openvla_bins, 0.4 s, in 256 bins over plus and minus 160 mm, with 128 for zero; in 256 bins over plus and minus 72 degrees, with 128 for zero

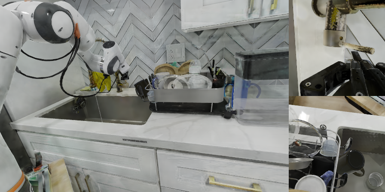R -127 -135 1064, 18 42 89, 13 -91 40, 0. Camera 566, -12 -94 -33

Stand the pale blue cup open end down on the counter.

157 116 77 119 129 131 86
